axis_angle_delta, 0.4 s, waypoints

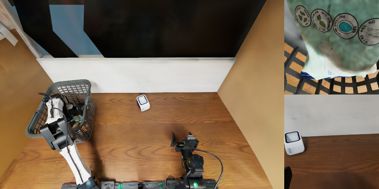R 243 -251 194, 100 -1 -6, -1 -100 -1, 98. L 358 523 125, -16 23 -96, -59 -80 -10, 97. Camera -40 -1 871, 67 -2 -74, -2 -100 1

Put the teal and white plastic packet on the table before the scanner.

right position: 0.0 0.0 0.0
left position: -0.9 0.7 -2.8; rotation: -0.96 0.29 -0.05 2.0
